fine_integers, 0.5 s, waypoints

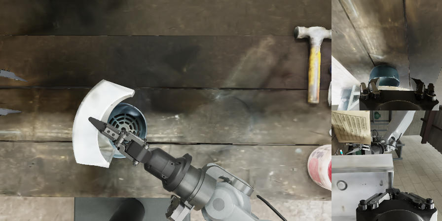R 419 -62 281, 55 82 16, -6 -16 99, 2. L 476 143 154, -13 -72 -69, 99 -17 0, 71. Camera 415 -213 804, 4 4 -100, 0 -100 -4
41883,-6171,28069,5565,17155,20468,212,47559,14298,15438,19077,16063,-8283,7102

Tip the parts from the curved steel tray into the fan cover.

40603,-10948,27403,5842,14286,22921,0,47637,14368,15384,19072,16065,-8268,7052
